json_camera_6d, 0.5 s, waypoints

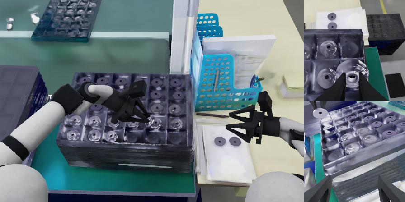R 239 61 875, -91 -10 39, 37 -61 70, 54. L -18 50 855, 79 47 40, -14 77 -63, 15. Camera 949, -1 -64 -77
{"right": {"position": [0.239, 0.061, 0.875], "rotation": [-0.172, -0.785, -0.595, 0.369, -0.611, 0.700], "gripper": 0.054}, "left": {"position": [-0.018, 0.050, 0.855], "rotation": [0.599, -0.439, -0.670, -0.139, 0.767, -0.627], "gripper": 0.015}}

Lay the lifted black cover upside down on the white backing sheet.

{"right": {"position": [0.130, 0.073, 0.827], "rotation": [0.357, -0.676, -0.645, 0.256, -0.593, 0.763], "gripper": 0.055}, "left": {"position": [0.044, 0.056, 0.838], "rotation": [0.087, -0.643, -0.761, -0.223, 0.732, -0.644], "gripper": 0.009}}
